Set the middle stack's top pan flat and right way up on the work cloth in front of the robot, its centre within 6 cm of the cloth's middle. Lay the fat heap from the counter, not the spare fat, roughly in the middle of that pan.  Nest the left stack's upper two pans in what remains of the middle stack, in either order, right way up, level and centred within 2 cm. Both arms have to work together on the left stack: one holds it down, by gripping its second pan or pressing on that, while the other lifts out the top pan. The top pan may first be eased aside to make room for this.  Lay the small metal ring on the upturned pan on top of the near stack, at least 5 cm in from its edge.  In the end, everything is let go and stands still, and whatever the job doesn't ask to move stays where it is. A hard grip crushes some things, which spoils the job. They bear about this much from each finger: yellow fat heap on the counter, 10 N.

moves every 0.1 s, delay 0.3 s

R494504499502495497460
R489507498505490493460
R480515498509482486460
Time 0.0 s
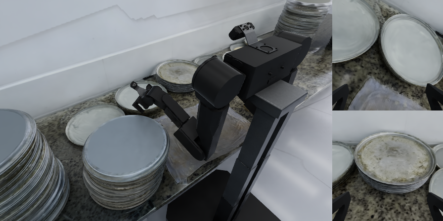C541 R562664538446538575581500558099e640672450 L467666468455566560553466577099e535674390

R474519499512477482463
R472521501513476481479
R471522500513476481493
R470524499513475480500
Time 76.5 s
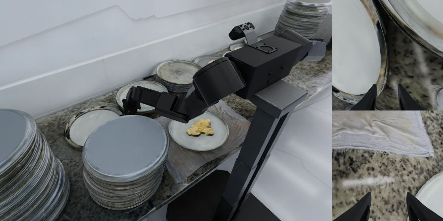C541 R629691534446580475448492585045e687603502 L442703477460591493589541522027e519660429

R509499507 L504502506
R509500506 L502502503
R508500506
R508500505
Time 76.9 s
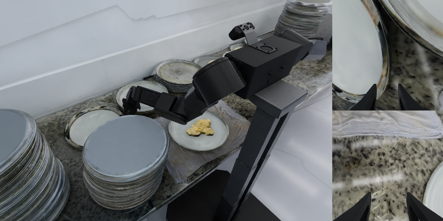C541 R638693535448581472451499587045e687602502 L442703478459591492589541520027e517660428

R507500504
R505500503
R503500502
hold
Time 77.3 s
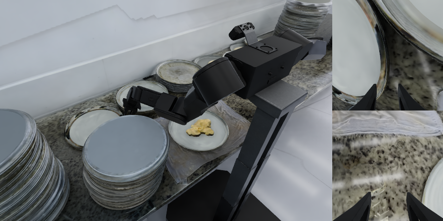C541 R639693536448581472452499588045e687602502 L442704478459591493589541520027e517660428

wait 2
L496507500
L491513499
L489517498
L488515500
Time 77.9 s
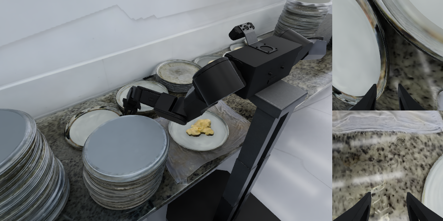C541 R640693536449582473452499588045e687601502 L442704478459591493589541520027e516660428

L493508503e486497496
L497498506e491497499
L496492506
L497494504
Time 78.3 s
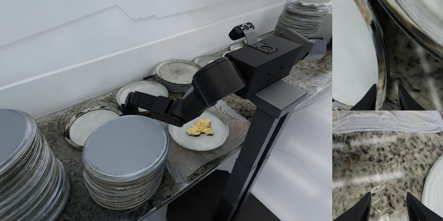C541 R640693536449582473452499588045e687601503 L439713476461592492589540521027e512660425

L497493504
L497493504
L497494504
L497494504
L497494504
L498495503
L499498502
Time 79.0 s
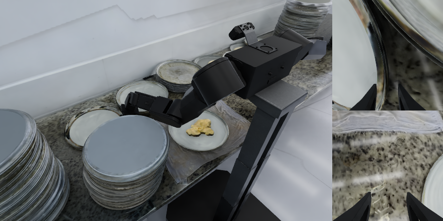C541 R640693536449582473452499588045e687601503 L439713477460591492589540520027e511660424

hold
L501500501500500499473
L500499500500500500473
L499499500500500500487
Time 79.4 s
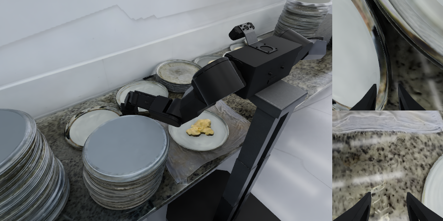C541 R640693536449582473452499588045e687601503 L438712477460591493589541520027e510660425

L502503498
L501503498
L501502498
L501502498
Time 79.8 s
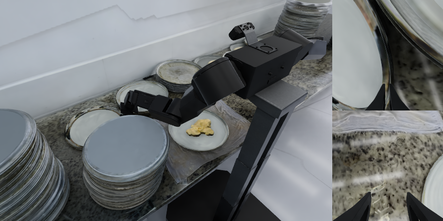C541 R640693536449582473452499588045e687601503 L438711478460591493589541520005e510659425

L501502499
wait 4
L503492499
L506483499
L506478498500499505496
L509481499501498509496
L515489497498499512496
L517493496496500514496e519514483
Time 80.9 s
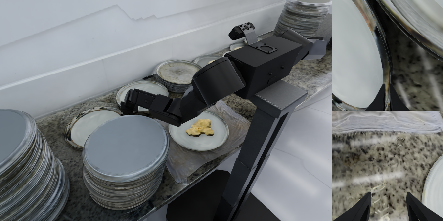C541 R640693536449582473452499588045e687601503 L439708477460591491589541518005e512660425

L514499498497500510497e509511482
L507506496498500507497
L501504496499499503497
L501504495
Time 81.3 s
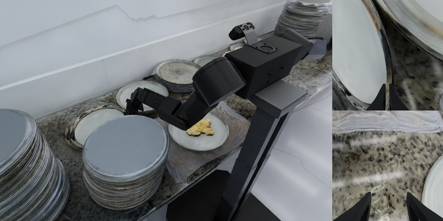C541 R640693536449582473452499588045e687601503 L445705478447584489582554517004e519663423

L501503494
L501503495
L500504495
L500503495
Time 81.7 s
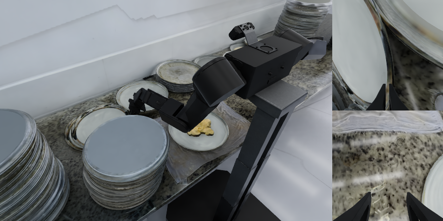C541 R640693536449582473452499588045e687601503 L446705478444582489580557518004e520664421

L500503495
L500503495
L499502495
L499501497
L499501497
L496501498
L493501499
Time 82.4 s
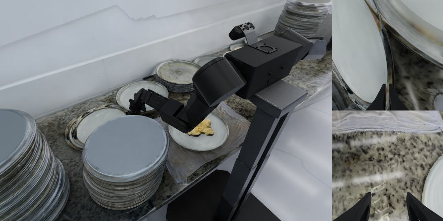C541 R640693536449582473452499588045e687601503 L446705478444582489580557517004e520665420

L493501499
L495499501e492499498
L497498503501500500514e494499499
L497497502501500500514
L500498504501501500511
L502498507
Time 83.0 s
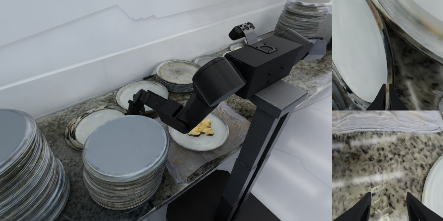C541 R640693536449582473452499588045e687601503 L445706477443581487580558517005e519665420

L502498506
L501498506
L500498505
L497503504
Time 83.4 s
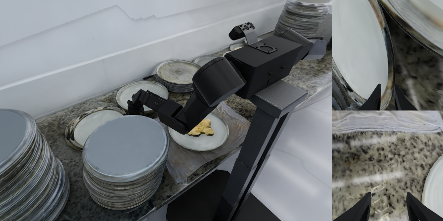C541 R640693536449582473452499588045e687601503 L444706476443581487579559517016e518665419

L494508501
L496508499
L495501499
L496498501500500500483
L497498502500500500483
L497498503
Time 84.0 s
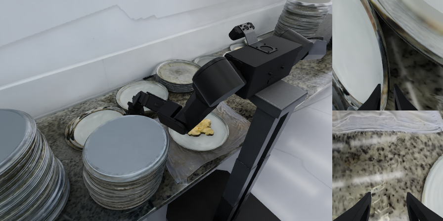C541 R640693536449582473452499588045e687601503 L444709476444582487580558517016e517665419

L498498503
L498498502
L499499502
L499499501
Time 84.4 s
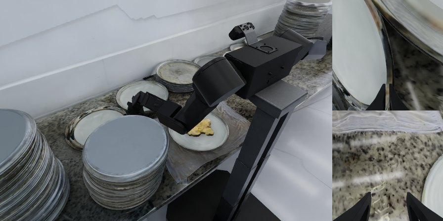C541 R640693536449582473452499588045e687601503 L443709476444582487580558516005e517665419

hold
hold
hold
L500499500500500500514
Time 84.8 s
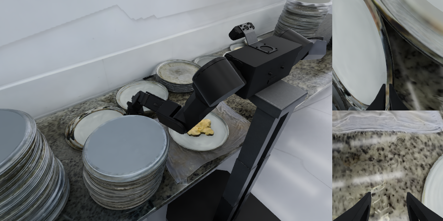C541 R640693536449582473452499588045e687601503 L443708476444582487580558516004e516664419

L500499501500500500511
L500499500500500500509
hold
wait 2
L497501500
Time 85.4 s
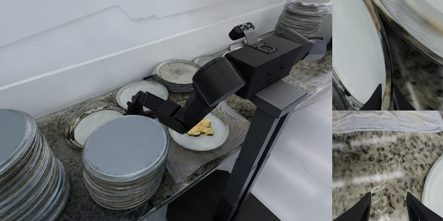C541 R640693536449582473452499588045e687601503 L443708476444582487580558517014e516664419

L495504499
L496504499
L497503497
L499502498499500500486
L499501498499500500486
L499502498
L500502498
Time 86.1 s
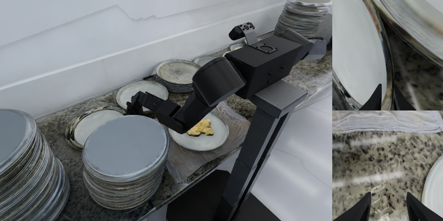C541 R640693536449582473452499588045e687601503 L442709476444582488580558517009e515664419

L500502498
L500502498
L500502499
L501502499
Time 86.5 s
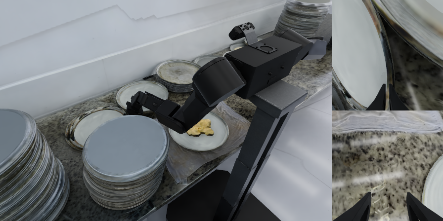C541 R640693536449582473452499588045e687601503 L442709477444582488580558517004e515664419

L501502499
L501502499
L501502499
L501502499
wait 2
L498492502500500502497
L494483504499500504497
L496472505499500508497
L498462507498499512497
L508462513501504511497e504503496
L518469521503509506497e505505493
L528481523502513504497
L529484522503511503497
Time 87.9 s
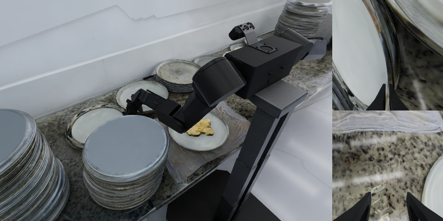C541 R640693536449582473452499588045e687601503 L441703477438577484575564514004e516664419

L518483517504507503497
L521481522504508503497e503502498
L525481523503510503497e501502496
L518482518503509504497
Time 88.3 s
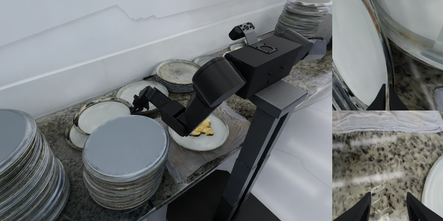C541 R640693536449582473452499588045e687601503 L451700483435576493576565502004e518666417

L518484515504507503497
L525485520504509502497
L521484519504508502497e499501498
L525485521504509501497e499500499
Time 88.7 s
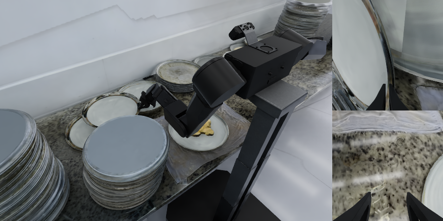C541 R640693536449582473452499588045e687601503 L460699489434575500575566494004e520666417

L527484523503511503497
L517485514503507504497
L522486517504508503497
L528486521504510502497e499500500
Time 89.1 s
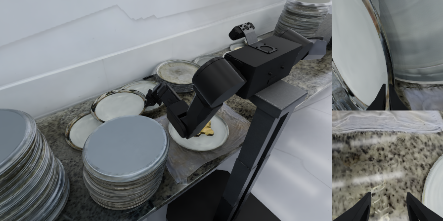C541 R640693536449582473452499588045e687601503 L470699496436576509575564485004e520667416

L524485519504508502497e495499501
L524485520504509502497
L525486519503510502497
L520486516503508502497
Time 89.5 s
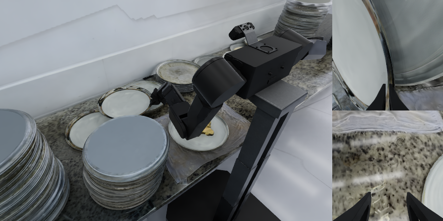C541 R640693536449582473452499588045e687601503 L478699501437576516573565477004e521667416

L523485518504508502497
L525486519504508501497e495497504
L528486520504508501497e494496505
L520491519503508502497
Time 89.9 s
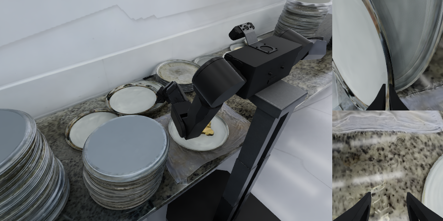C541 R640693536449582473452499588045e687601503 L485699505439576522569565469004e520666416

L507493517503505502497
L503493516502504501497
L500492515503503502497
L496490515503502502497e484492509
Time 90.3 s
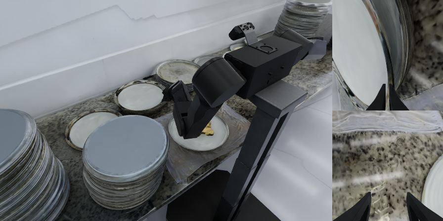C541 R640693536449582473452499588045e687601503 L495700510442576529567565464004e520666418

L495490513502501502497e482491509
L491490513502501503497
L493492511503500502497
L496493512503501501497
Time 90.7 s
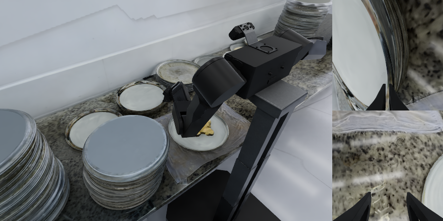C541 R640693536449582473452499588045e687601503 L496702512444577530567564462004e518665419

L497491511
L498490509e490494505
L500490508e491495504
L498489507502502502497
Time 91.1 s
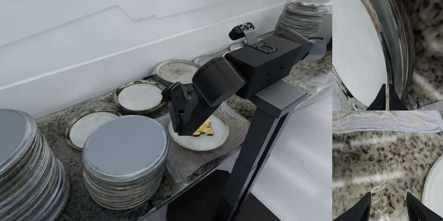C541 R640693536449582473452499588045e687601503 L494704513443577530567564462004e515663421

L499489507
L499488507
L499490506
L499492506
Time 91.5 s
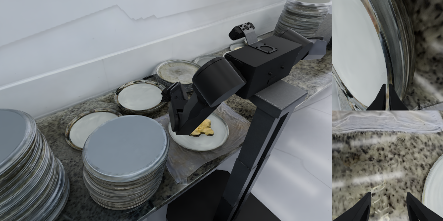C541 R640693536449582473452499588045e687601503 L494704514443576531566565462004e513662421

L499493504
L499495502
L500496502
L501496502
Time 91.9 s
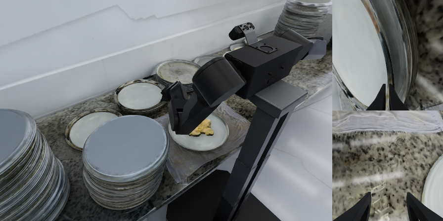C541 R640693536449582473452499588045e687601503 L493703515443576531566565462004e513662422

L501496502
L501497502
hold
hold
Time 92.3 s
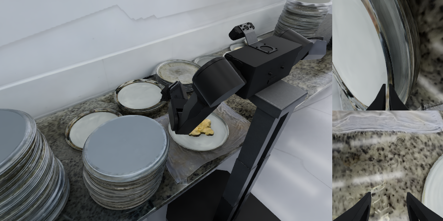C541 R640693536449582473452499588045e687601503 L493702515442575532565566462004e512662422

hold
L505500503
L510502505
L509507504
L509512502
L507512500e498497504
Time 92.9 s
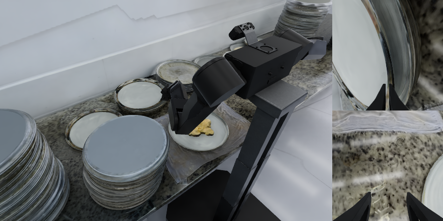C541 R640693536449582473452499588045e687601503 L493702515442575532565566463004e512662422

L504509498e497497503
L501507498497501500497
L496506497
L495506497
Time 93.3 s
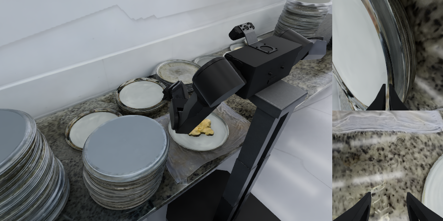C541 R640693536449582473452499588045e687601503 L497703517443575534566566464004e513661423

L496506496
L497505496
L498504497
L498503498
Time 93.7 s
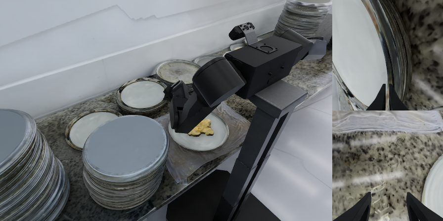C541 R640693536449582473452499588045e687601503 L497703518444575534566566463004e513661423

L499501499
hold
hold
R489505497500500501500 L498503497
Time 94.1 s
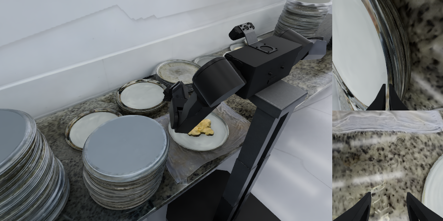C541 R640693536449582473452499588045e687602503 L497704517443576533566565462004e512661423

R478510494499500502500 L497505495
R458518488497500506500 L497505495
R443525486496499508500 L500504496
R439526484496499508500 L502504497
R442526486497500507500 L502504497e493498499
R458525489497501505500 L500503498500500500514e491496500
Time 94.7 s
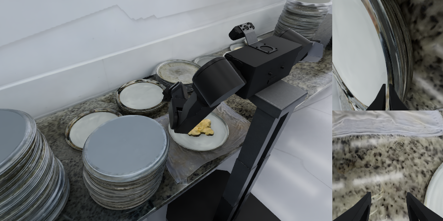C541 R632698534448581472452500588045e684607503 L495704516443575533565566462004e512661423

R468524493498501504500 L498501499499501500512
R484525497 L500498501500500499509
R493527497 L503500501
R498518497 L508494497
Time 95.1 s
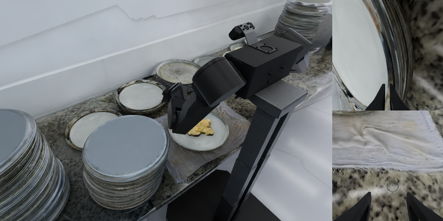C541 R612708529441575468452499588045e676621504 L495705516442575532565566463010e510661423

R499508498 L514486494
L519481492502500498500
L520482489503500497500e501507487
R499502499 L507498476510496497500e500514469
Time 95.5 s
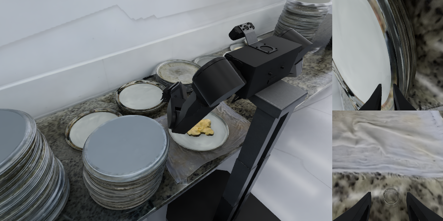C541 R609715528441574468452500588045e671627504 L494702515441575531564567462015e509660422

L491507468517492498500
R499501499 L487516463513491498500
R498501499 L488515469510492498500
R498501499 L496505485507496498500
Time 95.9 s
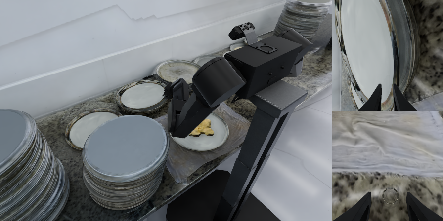C541 R609715529441574468452500588045e671627504 L496695512440571538566570473015e509663417

L500503491
L504502497
L505501497
L505501497
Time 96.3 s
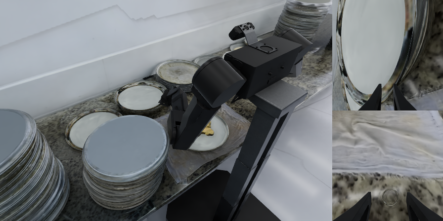C541 R609715528441574468452500588045e671627504 L491699503437567540568572487015e509667405

L504502497
L504503497
L504504497
L503502499
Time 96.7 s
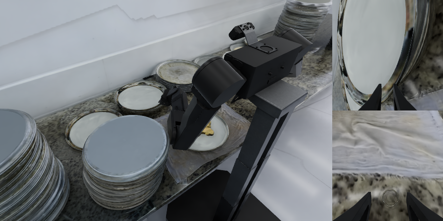C541 R608716528441574468452500588045e671627504 L491698503437566541568572488015e510667405

L502501499
hold
L501502499
L501502499
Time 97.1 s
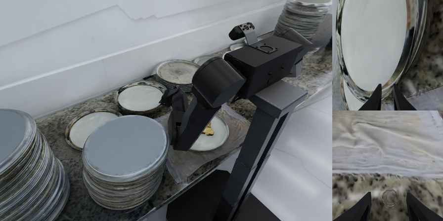C541 R608715528441574468452500588045e671627504 L492699502437566541568572488015e510667404

L501502499
R500503500 L501502499
R500506501 L501502499
R500506501
R500506501
R500507502
